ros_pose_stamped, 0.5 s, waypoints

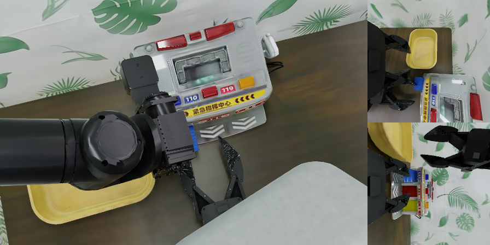R 286 -25 88, 100 -3 -2, -3 -100 0, 61. L 277 100 152, 3 23 -97, 0 -97 -23, 55. Camera 165 51 1013, 18 -6 -98, -29 -96 0
right_pose: {position: {x: 0.2865, y: -0.0246, z: 0.0879}, orientation: {x: 0.713, y: -0.011, z: 0.701, w: 0.009}}
right_gripper: {position: 0.0614}
left_pose: {position: {x: 0.2772, y: 0.1001, z: 0.1519}, orientation: {x: -0.993, y: 0.003, z: -0.016, w: 0.114}}
left_gripper: {position: 0.0548}

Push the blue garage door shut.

right_pose: {position: {x: 0.3158, y: -0.0249, z: 0.0419}, orientation: {x: 0.764, y: -0.012, z: 0.645, w: 0.008}}
right_gripper: {position: 0.0618}
left_pose: {position: {x: 0.2777, y: 0.1006, z: 0.1521}, orientation: {x: -0.993, y: 0.002, z: -0.016, w: 0.114}}
left_gripper: {position: 0.0561}
